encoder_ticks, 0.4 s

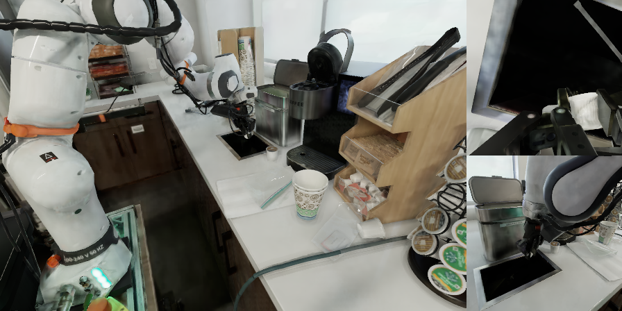R joints 26 25 2 -110 -12 147 20, 601 308 59, 23 2 -97, -29 96 -5, 28. Camera 199 -516 487, 32 80 -50, 91 -41 -9
2348,2334,2067,792,1908,3725,2272,28

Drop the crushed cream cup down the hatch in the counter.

2346,2351,2071,809,1900,3722,2286,0
